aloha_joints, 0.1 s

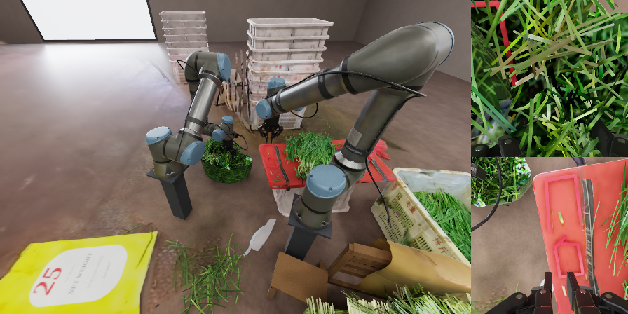R joints -31 -88 -128 -55 91 41, 317 -87 141, 1 -1 -100, 30 -95 2, 20. L joints -91 -140 -127 -5 91 0, 440 221 -171, 0 0 -100, -3 -100 0, 71. Camera -533 -241 745, 70 29 -65, 38 -92 0
[-1.592, -2.438, -2.213, -0.085, 1.589, 0.005, 0.82, -0.543, -1.529, -2.234, -0.966, 1.589, 0.722, 0.23]

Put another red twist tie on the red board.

[-1.592, -2.450, -2.210, -0.076, 1.589, 0.005, 0.97, -0.543, -1.529, -2.234, -0.966, 1.589, 0.722, 0.23]
